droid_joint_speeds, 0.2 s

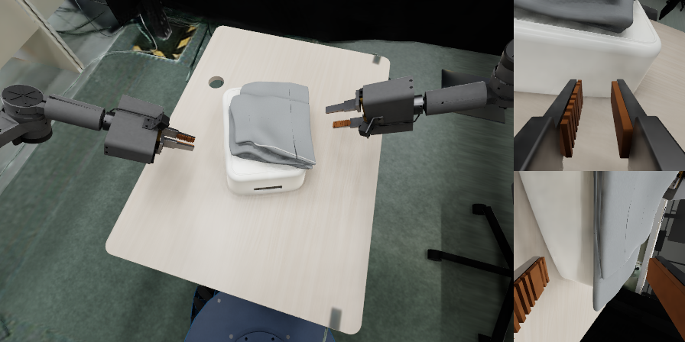R joints 17 57 -54 -30 -54 -4, 633 -173 127, 15 87 -48, 0 48 88, 58. L joints -11 59 -46 29 -68 -89, 575 161 113, -4 -88 -47, -98 -7 20, 17. Base. Head 0 67. Camera 301 0 595, 39 1 -92, 0 -100 -1

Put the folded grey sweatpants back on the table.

[0.03, -0.09, -0.04, -0.03, -0.06, 0.00, 0.15, 0.00, 0.00, 0.00, 0.00, 0.00, 0.00, 0.74, 0.000, 0.000, -0.01, 0.00, 0.00]
